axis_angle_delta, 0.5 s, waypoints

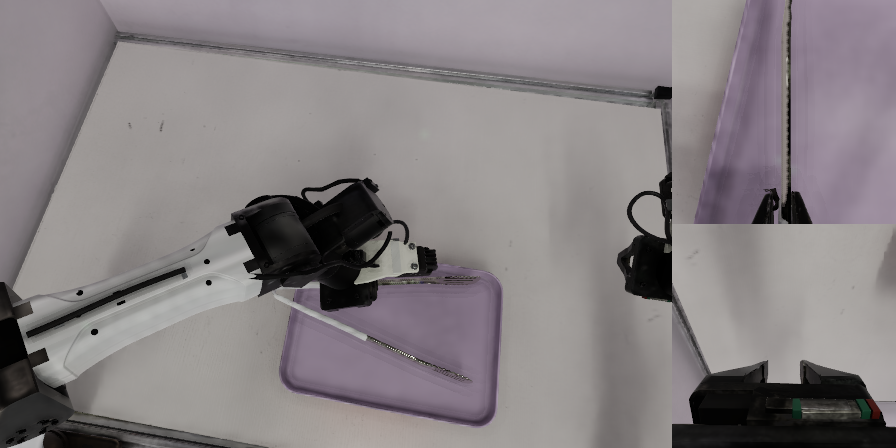R 358 -364 182, 43 0 -90, -1 100 -1, 26. L 296 -29 118, 8 -43 -90, -98 -19 1, 5. Camera 131 -14 758, 36 7 -93, 15 -99 -1

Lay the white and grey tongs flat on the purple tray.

right position: 0.0 0.0 0.0
left position: -1.3 -3.4 1.0; rotation: -0.94 -0.28 0.19 3.8; gripper: 0.0
